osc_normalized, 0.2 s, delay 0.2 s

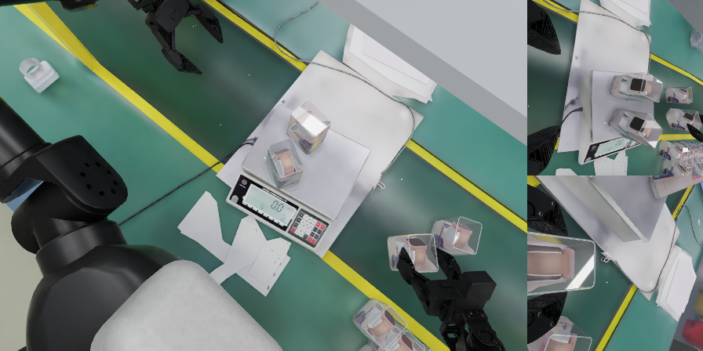R 528 -140 176, 34 63 -70, 88 -48 0, 67. L 327 484 288, 36 -61 -71, -86 -50 0, 89. Camera 205 40 1008, 11 19 -98, 86 -50 0

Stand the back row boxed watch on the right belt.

[0.085, -0.210, -0.142, -0.001, 0.003, -0.103, 0.13, 0.000, 0.000, 0.000, 0.000, 0.000, 0.000, -0.90]
